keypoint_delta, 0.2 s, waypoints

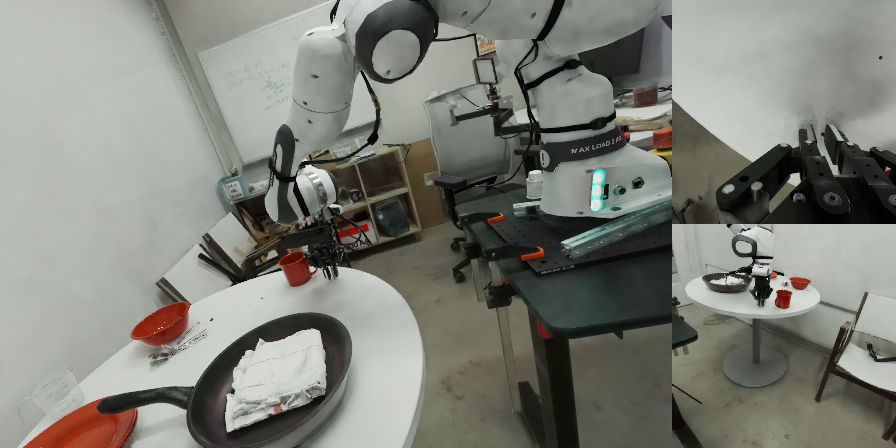R -147 424 856, 0 100 -2, -97 0 26, 18. Camera 445, -10 31 95, 95 30 0

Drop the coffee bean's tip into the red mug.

R494512504495500505504499504
